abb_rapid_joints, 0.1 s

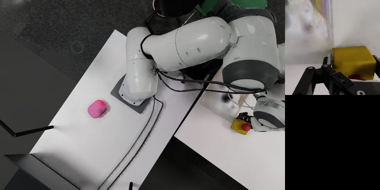R joints -53 41 -25 -109 13 143 98, 603 111 14, -1 -17 -99, 100 -4 0, 73. Camera 89 -130 954, -4 6 -100, 83 56 0
MoveAbsJ [-52.8,41.3,-25.0,-109.4,13.2,143.2,98.2], vmax, fine, tool0;
g_MoveTo 73.4;

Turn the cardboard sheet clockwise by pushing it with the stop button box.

MoveAbsJ [-51.6,40.4,-25.9,-111.3,12.6,143.9,99.5], vmax, fine, tool0;
g_MoveTo 72.7;
